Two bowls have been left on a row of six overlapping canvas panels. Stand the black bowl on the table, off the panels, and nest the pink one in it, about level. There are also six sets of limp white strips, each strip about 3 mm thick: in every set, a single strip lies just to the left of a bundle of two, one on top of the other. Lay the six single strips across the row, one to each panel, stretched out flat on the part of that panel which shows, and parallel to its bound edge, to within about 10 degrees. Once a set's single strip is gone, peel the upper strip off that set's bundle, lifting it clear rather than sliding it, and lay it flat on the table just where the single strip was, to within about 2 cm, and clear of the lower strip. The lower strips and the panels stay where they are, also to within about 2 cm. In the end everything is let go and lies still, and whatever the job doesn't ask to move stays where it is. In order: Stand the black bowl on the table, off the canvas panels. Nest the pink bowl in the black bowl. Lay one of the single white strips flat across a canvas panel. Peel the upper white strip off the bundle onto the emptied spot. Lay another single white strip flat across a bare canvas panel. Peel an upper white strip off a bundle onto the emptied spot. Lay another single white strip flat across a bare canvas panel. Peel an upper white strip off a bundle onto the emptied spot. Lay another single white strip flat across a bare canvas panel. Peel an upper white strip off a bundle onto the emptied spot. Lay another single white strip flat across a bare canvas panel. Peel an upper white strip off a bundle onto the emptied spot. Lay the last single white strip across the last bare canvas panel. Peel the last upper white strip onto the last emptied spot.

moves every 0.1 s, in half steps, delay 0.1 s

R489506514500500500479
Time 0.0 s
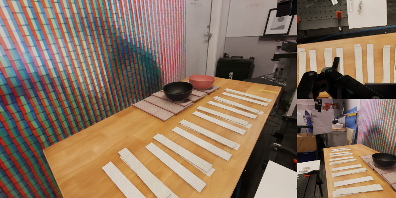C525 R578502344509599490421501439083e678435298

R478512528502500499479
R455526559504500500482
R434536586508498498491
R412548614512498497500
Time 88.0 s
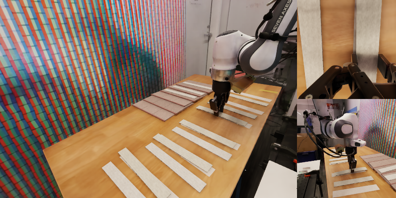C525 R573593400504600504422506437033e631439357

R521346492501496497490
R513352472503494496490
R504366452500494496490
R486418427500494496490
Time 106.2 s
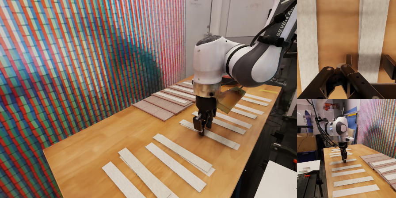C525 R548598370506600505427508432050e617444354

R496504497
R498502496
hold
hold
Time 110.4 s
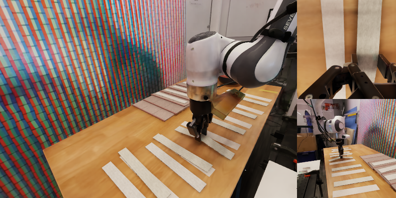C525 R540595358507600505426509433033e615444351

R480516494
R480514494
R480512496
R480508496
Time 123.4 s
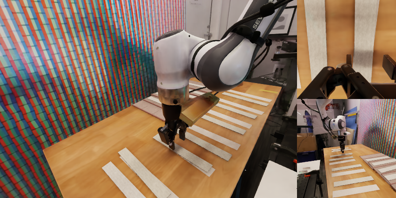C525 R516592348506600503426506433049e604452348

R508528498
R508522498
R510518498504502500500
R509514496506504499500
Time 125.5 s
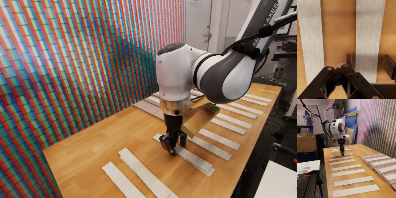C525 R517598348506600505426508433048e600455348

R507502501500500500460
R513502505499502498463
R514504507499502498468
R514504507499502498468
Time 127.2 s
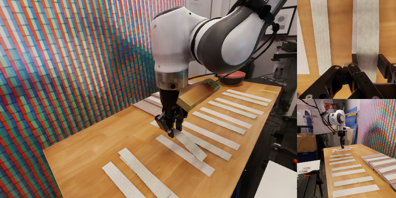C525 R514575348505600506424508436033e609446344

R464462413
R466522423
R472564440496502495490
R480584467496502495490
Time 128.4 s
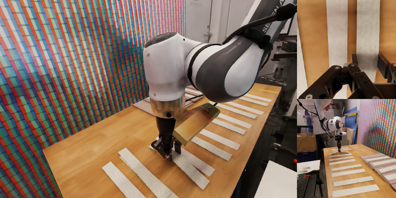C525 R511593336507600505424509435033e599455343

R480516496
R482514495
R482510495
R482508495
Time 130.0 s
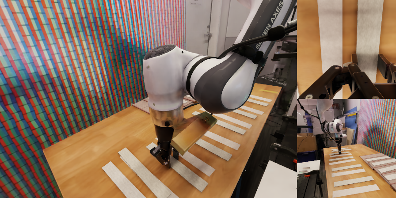C525 R509598335506600505424508435033e596458344

hold
hold
hold
hold
R500498500500500500517
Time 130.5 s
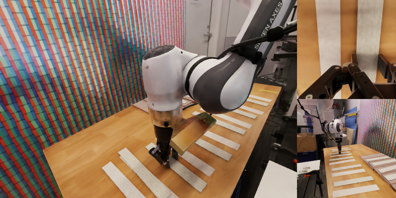C525 R509598335506600505424507435033e596458344

R500498500500500500517
R500478500500500500517
R500458500500500500509
R485424492
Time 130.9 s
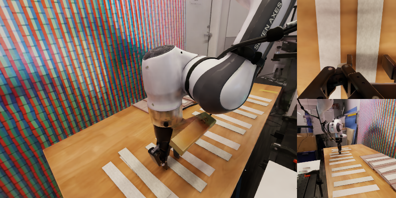C525 R508598335506600505424507435049e596458344

R475392481
R439402456499498498500
R408426435497496499500
R394460424495494498500
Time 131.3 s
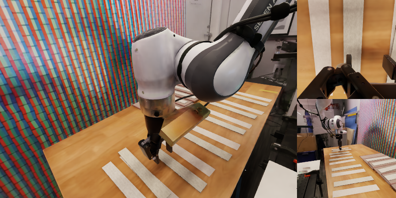C525 R501588333503600506424506435049e596457342

R390490421492494497500
R399510430491494495500
R407518444491494495500
R425528458492494497500
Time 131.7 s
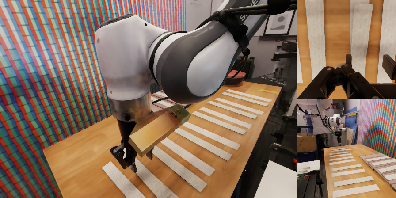C525 R484584321501600505426504432049e589465337

R439534469492492497500
R460538481494492496500
R474540492496492495500
R487536500498494496500
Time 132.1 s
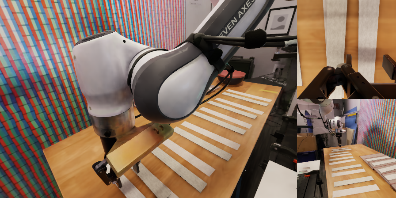C525 R477590316500600502427502432049e584474336

R493530503498494496500
R498522505498494496500
R497516504499494498500
R498512505499494498500
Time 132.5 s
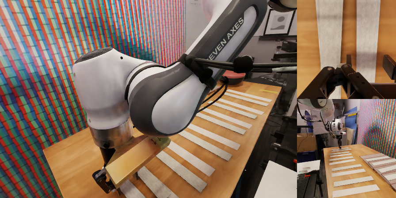C525 R476596316502600502427502432049e582479336

R497510504500494500500
R495508504500494500500
R495508504500494500500
R495506504500494500500
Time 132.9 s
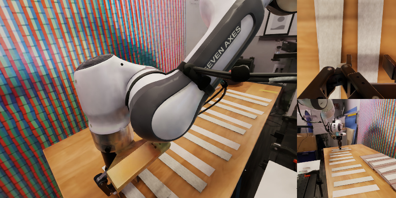C525 R476598316502600502427503432049e581481335

R495504503500494500500
R497502504500494500500
R497502504500494500500
R499502503
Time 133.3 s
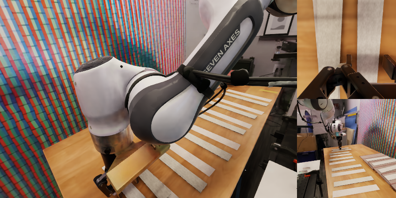C525 R476599316502600502427503431049e581482335

R499502503
hold
hold
hold
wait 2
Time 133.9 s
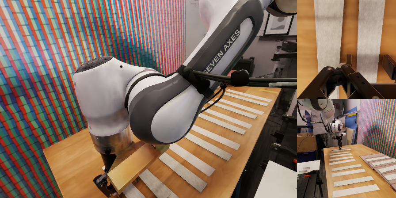C525 R476599316502600503429503429049e581482335

hold
hold
hold
hold
R502500499497502499460
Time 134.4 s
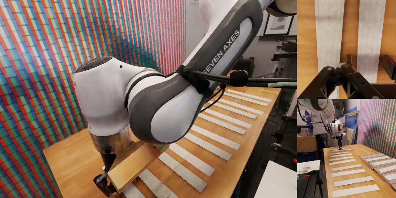C525 R475599317502600502429503429049e581482335

R500500500497500499460
R503500501499500498460
R505504502499500498463
R508504503499500498468
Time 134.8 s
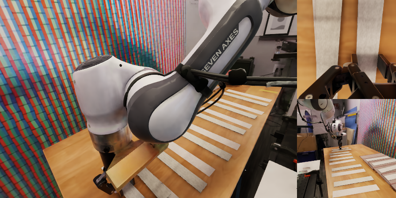C525 R475599316501600502429502430033e581482335

R508504503499500498468
R508504503499500498468
R508504503
R508504503
R508504503
R508484503
R508464503
R508420503
R507378501
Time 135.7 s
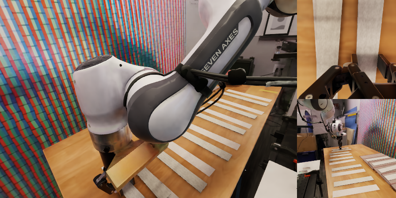C525 R475598317501600501429502430033e581481335

R514332516
R523304529
R537336580
R553382623
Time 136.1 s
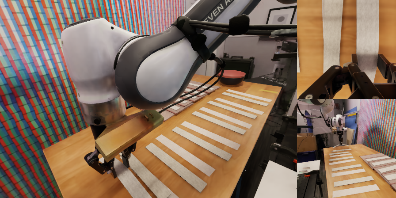C525 R472577321500600501429501430033e585473338

R565436657
R573470669499502494490
R573482669
R567482661
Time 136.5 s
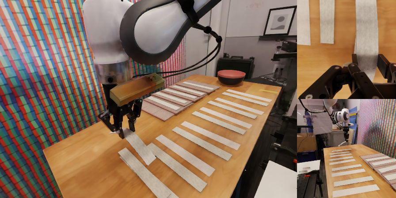C525 R477571345501600502428502431033e590467345

R560476657500502500490
R556474657
R554472658
R553472656500502500490
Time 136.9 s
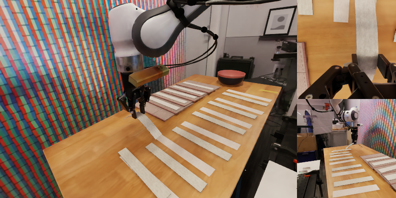C525 R485572376502600501427503432033e595466356

R550472658
R543472659
R537474655
R531482651497502499490
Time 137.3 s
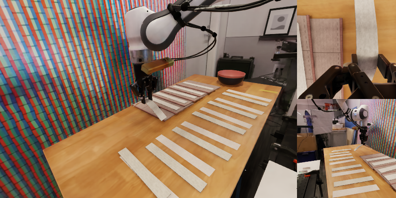C525 R491571400502600502426503433033e598467363

R523510624
R515534599e489554534
R505558557e482554522
R497570526
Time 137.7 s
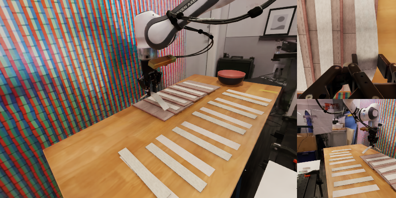C525 R498576422502600502425503434033e599473370

R488564503
R482556495
R484542494
R486534498
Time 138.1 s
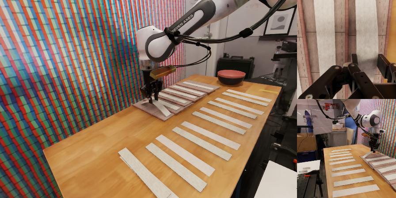C525 R497588423503600501425503433033e596480372

R489524501
R490520502
R490514502
R490510502
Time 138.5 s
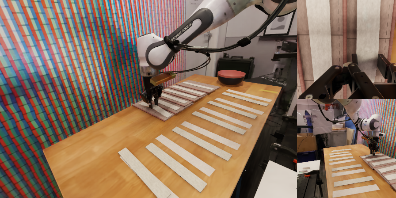C525 R497593422503600500425502434033e595483372

R489506501
R491504500
R491500500
R492498502
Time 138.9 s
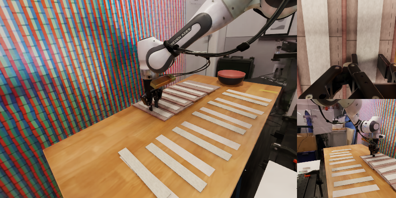C525 R497597422503600500425502434033e594485373

R492498502
R492502502
R492502502
R494502501
R494502501
R494502501
R494502501
R494502501
R494502501
R494502501
R494500501503498501517
R496500500503498501517
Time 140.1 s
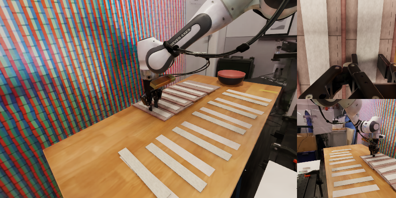C525 R497597423503600500425502434033e594486372

R496480500503498501517
R497460499503500501509
R497426475
R496398453
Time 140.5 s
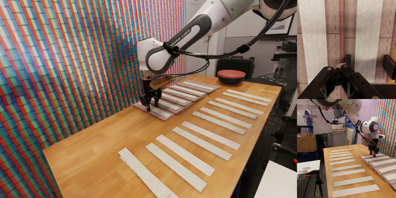C525 R495596423502600501426502433050e594485372

R496406398
R502426349
R507452313498504492500
R510468301501504493500
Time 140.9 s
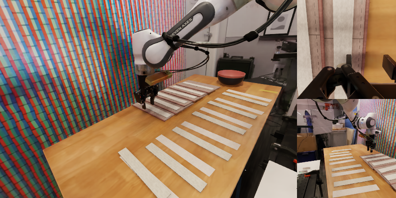C525 R489587407500600501427501432049e593478366

R513474302503506492500
R515476310504506494500
R515474316504506494500
R515472321506506495500
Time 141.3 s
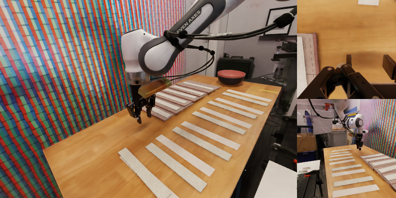C525 R486588377503600501427503431049e591472356

R514470328506506495500
R512470333506506495500
R513472353505506497500
R515472372505506497500
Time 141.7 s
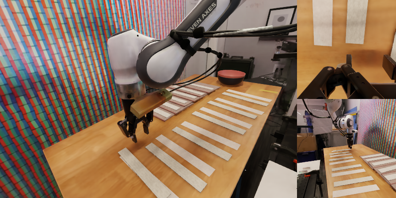C525 R484588353504600503428505431049e589470347

R517474395505506496500
R517476413505506496500
R518488434503506496500
R518502449503506496500
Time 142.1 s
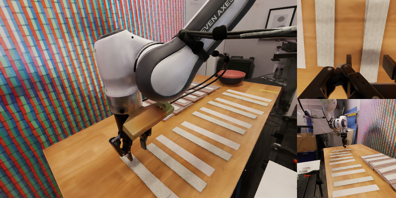C525 R482588334504600504428505431049e587470340

R520514468503506496500
R517524481503506496500
R515526491501506497500
R512524497502506499500
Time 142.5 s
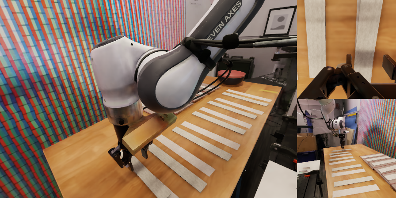C525 R483593330505600504428507431049e586472338

R506518499502506499500
R505512502503506501500
R503506501503506501500
R503502501503506501500
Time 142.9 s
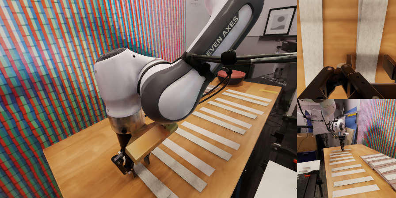C525 R484598330506600504428507431049e584474338

R503498501503506501500
R503498501503506501500
R503500501503506501500
R503502501502506499500
R503502501502506499500
R503502501502506499500
R503502501502506499500
R505502502502506499500
R504502500502506499500
R504502500502506499500
R504502500502506499500
R504502500502506499500
R504502500502506499460
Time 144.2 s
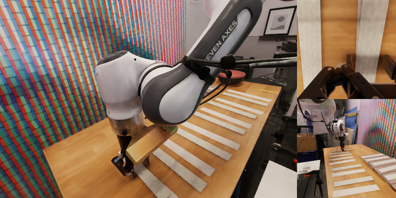C525 R484599330505600504428506431049e584475338

R505502502502506499460
R505502502504506498460
R509504505504504498463
R511504506503504496467
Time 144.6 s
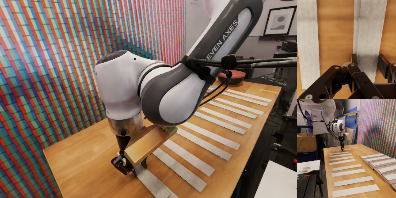C525 R483598329504600504427506432034e584475338

R511504506503502496467
R511504506503502496467
R511504506
R511504506
R511504506
R511486506
R511466506
R511430506
R511392506
R511358506
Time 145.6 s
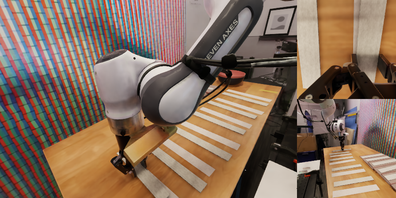C525 R483597330504600504426506433033e585474338

R515336499
R507338477
R499350456496498495490
R484404428496496495490
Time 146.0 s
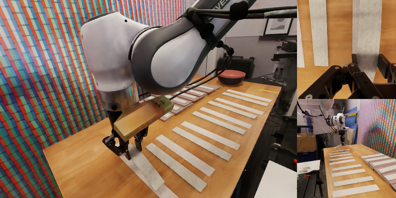C525 R480579330504600507426507433033e588467337

R469454411496494495490
R473516420496494495490
R477560438496496495490
R487580468
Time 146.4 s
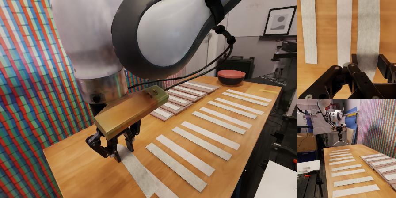C525 R477575318504600506429507430033e586469333

R489578492
R487562501500500500490
R487546501
R488530499
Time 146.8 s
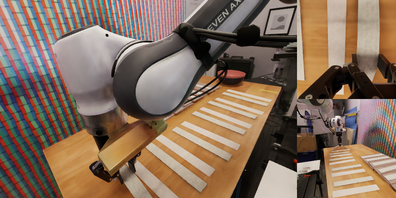C525 R477588317507600505429508430033e582477332

R489522496
R490514498
R490512498
R491508500
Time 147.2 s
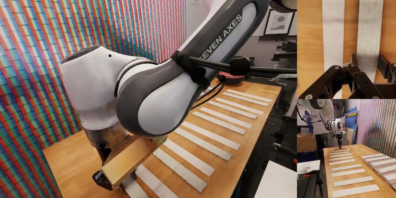C525 R476595317507600505429508430033e581481332

R491504500
R490500498
R490498498
R492494497
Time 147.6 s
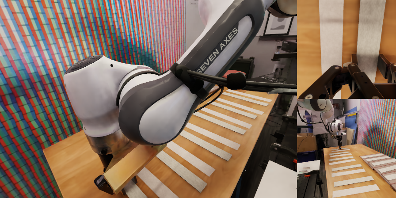C525 R476598317507600505429508430033e580483332

R493498499
R495500498
R495502498
R495502498
R495502498
R495502498
R495502498
R495502498
R495502498
R495502498
R495502498
R495502498501500502540
R495500498501500502540
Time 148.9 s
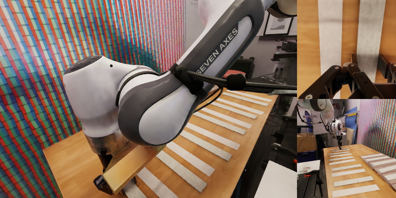C525 R476598317506600505430508429033e580483332

R495482498501500502540
R495462498501502502540
R496418497501502502533
R500376500501502502525
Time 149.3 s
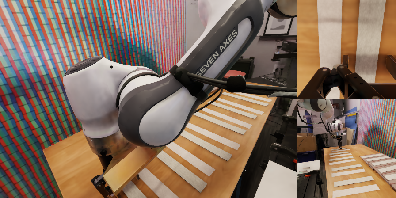C525 R475598317506600505430508429063e580483332

R524332504500502500516
R551304505499502498508
R595300509
R632310518496502495500
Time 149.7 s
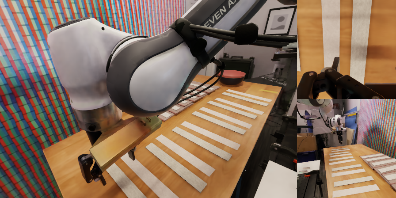C525 R473580318502600506429506430084e584474332

R664326525495502494500
R684338529497502493500
R693344529497502495500
R697348529498500496500
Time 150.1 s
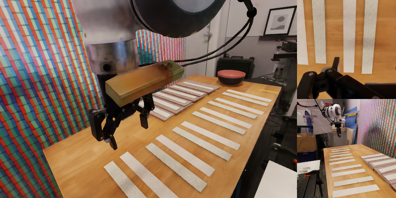C525 R485557321502600503426503432084e598454334

R696350527497500499500
R697354529
R694358528500500500500
R689364526
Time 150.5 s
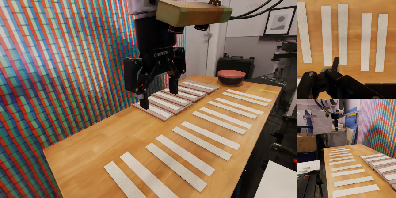C525 R505536325501600501425501434084e620437332

R669382520500500500500
R651400515
R622428511
R602446510
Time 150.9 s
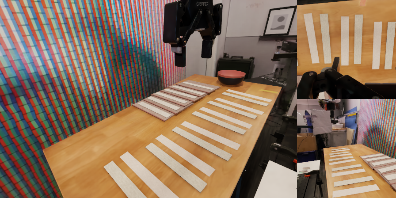C525 R525517329500600501423500436084e642429324

R581464504
R569474501
R555484499
R547490496
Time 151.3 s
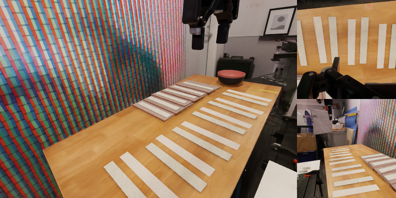C525 R531513330499600501423500436084e649428321

R540492495
R537494494496496497500
R536494492496496497500
R536494492
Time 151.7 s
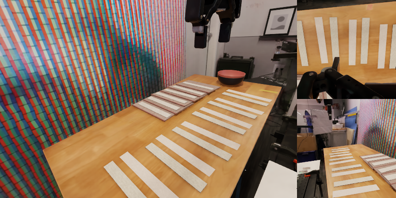C525 R532513330500600501423500436084e651428320

R531492495
R522494496
R512496497
R504500498
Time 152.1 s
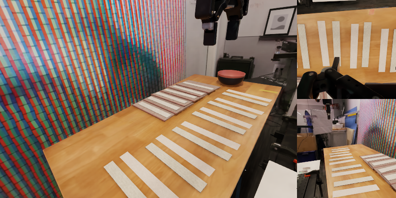C525 R535512330500600500424500435084e654428319

hold
R496504500
R494502501
R493502499
